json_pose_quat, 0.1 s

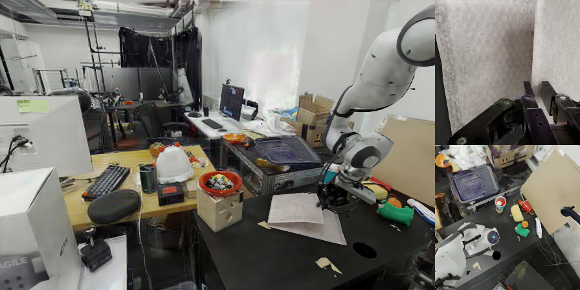R 523 -198 87, 36 21 -91, 79 45 42, 14. Camera 245 601 618, 72 -61 -35, -64 -77 1
{"arm": {"position": [0.523, -0.198, 0.087], "rotation": [0.105, 0.488, 0.846, 0.188], "gripper": 0.014}}

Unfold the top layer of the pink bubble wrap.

{"arm": {"position": [0.551, -0.174, 0.152], "rotation": [0.073, 0.444, 0.883, 0.135], "gripper": 0.000}}
